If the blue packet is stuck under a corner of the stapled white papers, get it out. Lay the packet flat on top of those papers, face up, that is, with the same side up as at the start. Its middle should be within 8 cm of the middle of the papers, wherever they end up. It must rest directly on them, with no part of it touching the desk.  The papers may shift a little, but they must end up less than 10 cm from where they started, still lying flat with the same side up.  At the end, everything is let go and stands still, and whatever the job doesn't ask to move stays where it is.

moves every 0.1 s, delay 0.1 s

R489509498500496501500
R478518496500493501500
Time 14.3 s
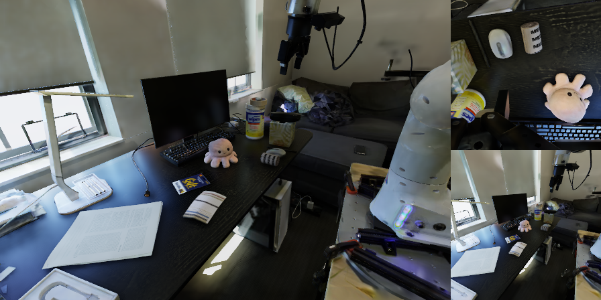C526 R555526443494598521431511429088e640453340

R466527494499490502495
R460532494499488502495
R458533494498487503500
R469524496499490503500
R469523496499490503500
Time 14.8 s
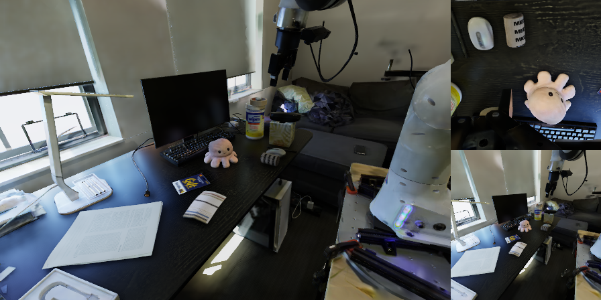C526 R545535441491598519439510421083e637451346

R467523496499489503500
R462527494499487504500
R469522496499490503500
R469524496499490503495
R467525497498489503495
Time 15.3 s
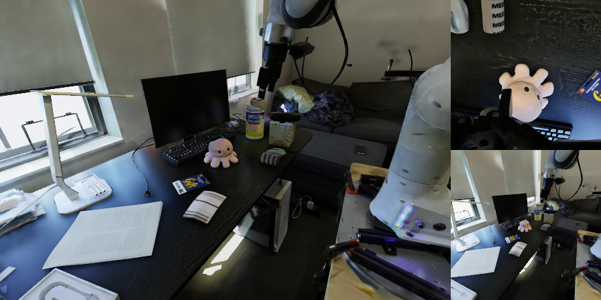C526 R533545438486598517450508414082e630449353

R462528496498488503495
R470522497499490503500
R468523498499490503500
R465524498499489503500
R461526498499488503500
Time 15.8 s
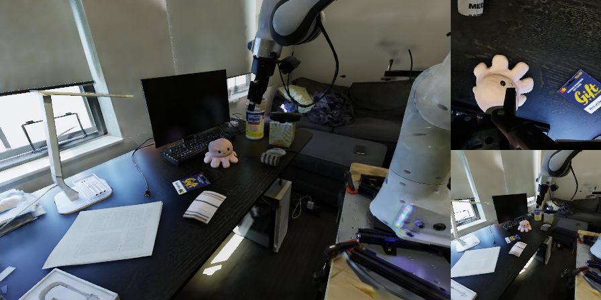C526 R523554436482597514460506409077e623447359

R467520500499490502500
R465521501499490502495
R462522501499489503495
R458525500499488503495
R466521502499491503500
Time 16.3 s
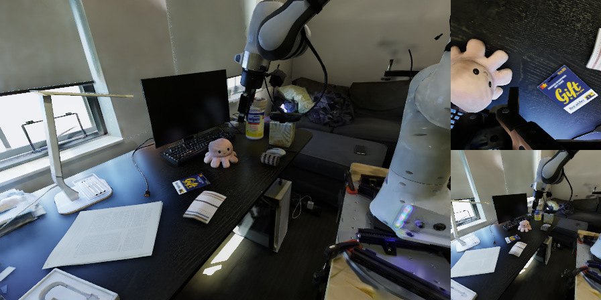C526 R512563433478597510471504404072e613447365

R464523502499491502500
R462524502500490503500
R458526501500488503500
R465521502500490503500
R463523502500490502495
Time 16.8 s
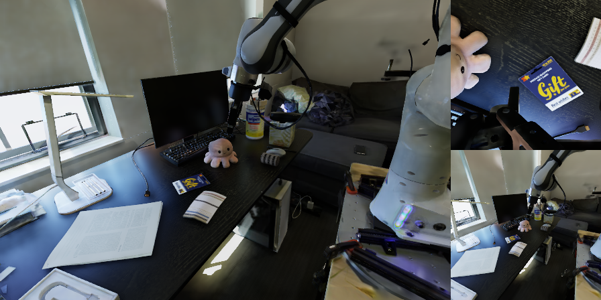C526 R500573431475597505484502401071e599449371

R461524501500489503495
R456526499500488503495
R463521500500491503500
R461523500500490503500
R459525500500489503500
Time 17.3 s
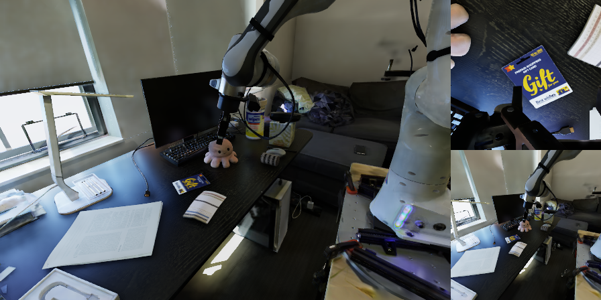C526 R490581429473596502495500400066e588453375

R455527500500488504500
R463522502500491503500
R462524503500491503495
R461526503500490504495
R456528501500488504495
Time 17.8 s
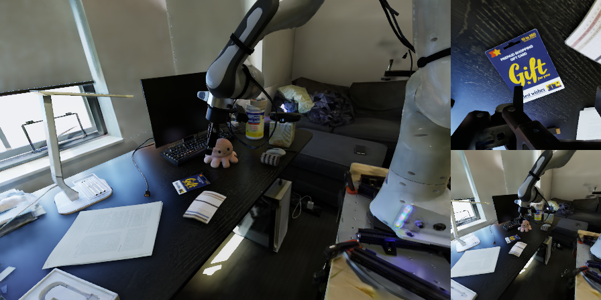C526 R479590426471596498508500400062e577459379

R463522502500491504500
R461524502499491504500
R459525502499490504500
R455527501499489505500
R463522502499491504500
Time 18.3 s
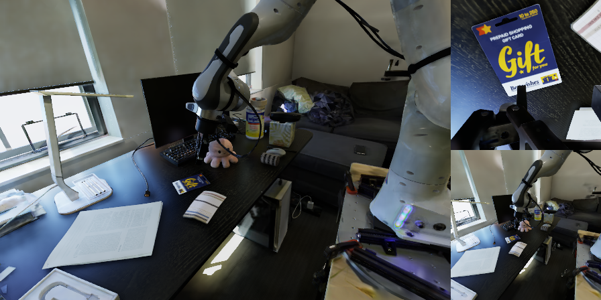C526 R468599424470595493520500402059e568467384

R461524501499491504495
R459526500499490504495
R455528499499488504495
R463522500499491504500
R462524500498490503500
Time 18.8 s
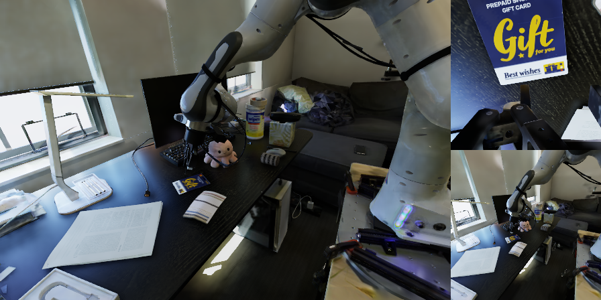C526 R455609422468594489533500406054e559478389

R463524500498490503500
R463522500498489503500
R466521501498490503500
R473516502499492502500
R477513502499493502500
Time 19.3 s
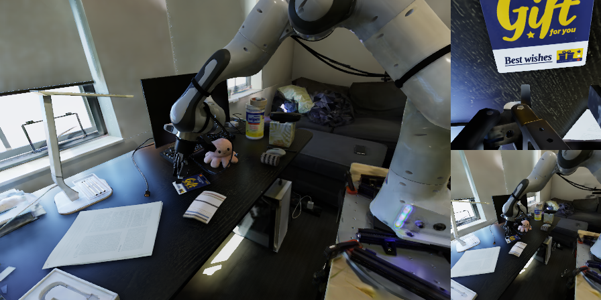C526 R446618421467593485542500409054e553487392

R480510501499494501500
R481508501498494501500
R483507501498495501500
R484506501499495501500
R486506501499495501500
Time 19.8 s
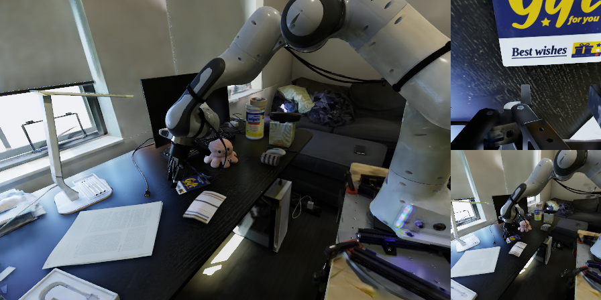C526 R441621420467593483545500411054e550493394

R486506500499495501500
R487506500499495501500
R489504501499496501500
R492502501499497501500
R494500501
